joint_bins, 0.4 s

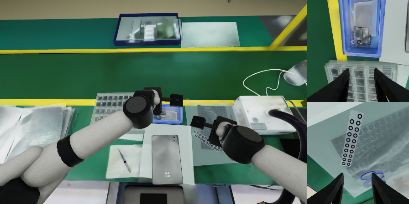R joints 59 137 82 -121 51 66 -46, 432 -262 120, 12 -13 -98, 90 -39 16, 38. L joints -55 16 -57 -89 -21 52 -68, 542 -18 157, 21 -14 -97, -98 5 -21, 33. Camera 298 -26 652, 47 3 -88, 1 -100 -3

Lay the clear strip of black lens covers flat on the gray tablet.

128 139 115 148 173 122 159 111 128 128 128 128 128 128 128 93
